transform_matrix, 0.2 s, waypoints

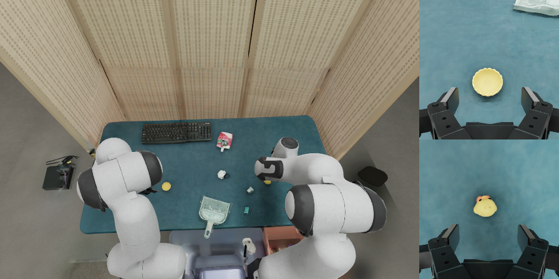R 442 -263 95, 0 -1 -100, -34 -94 1, 64. L 386 341 68, 7 -71 -71, -99 -10 0, 70. Camera -89 45 1193, 57 2 -82, 5 -100 1
right matrix: 0.941 -0.338 0.002 0.442 -0.338 -0.941 -0.007 -0.263 0.004 0.006 -1.000 0.095; gripper: 0.064
left matrix: 0.076 -0.995 0.070 0.386 -0.701 -0.103 -0.705 0.341 0.709 0.005 -0.705 0.068; gripper: 0.070

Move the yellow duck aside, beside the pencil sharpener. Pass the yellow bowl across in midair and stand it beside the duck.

right matrix: 0.957 -0.288 0.002 0.451 -0.288 -0.957 -0.004 -0.262 0.003 0.003 -1.000 0.078
left matrix: 0.067 -0.995 0.079 0.390 -0.670 -0.103 -0.735 0.333 0.739 -0.004 -0.673 0.057
